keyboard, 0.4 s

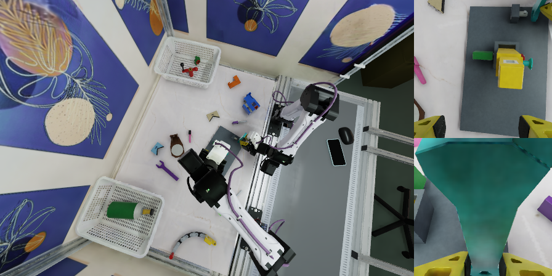R 184 773 171, -74 47 49, 55 0 83, 17. L 22 618 69, 17 85 50, 88 10 -47, 49. Camera 847, -1 97 23, 100 1 0

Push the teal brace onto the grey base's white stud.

R> x17 L> d3 f2 w3 e1 x1
